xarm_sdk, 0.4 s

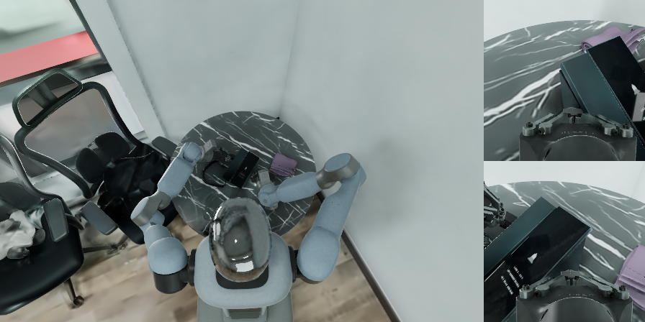R 537 -84 48, 74 14 -65, 20 -98 2, 0. L 616 15 45, 24 -71 -66, -95 -30 -1, 0. Camera -113 -6 1377, 47 0 -88, -3 -100 -1
right.set_servo_cartesian([537.0, -84.5, 47.8, 178.6, -49.3, 12.6])
right.set_gripper_position(0)
left.set_servo_cartesian([615.6, 14.9, 45.2, -179.0, -48.8, -73.0])
left.set_gripper_position(0)

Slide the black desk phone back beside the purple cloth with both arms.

right.set_servo_cartesian([483.3, -119.2, 52.2, 180.0, -49.9, 11.8])
left.set_servo_cartesian([547.6, -40.4, 49.5, -179.9, -50.0, -73.7])
